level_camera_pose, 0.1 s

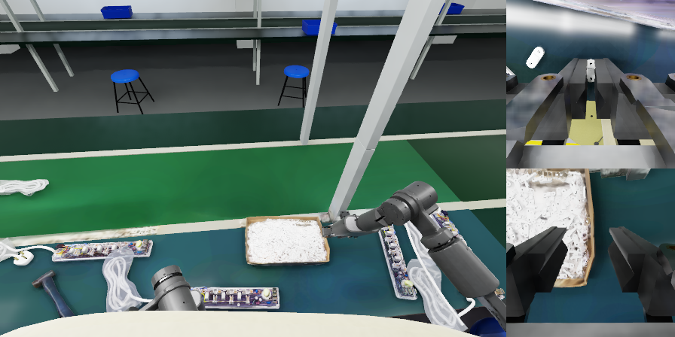R 281 735 431, -7 92 38, 100 7 2, 36. L -168 836 189, 0 100 -1, 98 0 18, 6. Base. Camera 852, 1 70 71, 100 -1 0
R570684358493592538600507502036 L458709297500600499598500518006 B500500500

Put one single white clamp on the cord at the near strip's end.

R570684358493592538600507502038 L457703298500600499598501519000
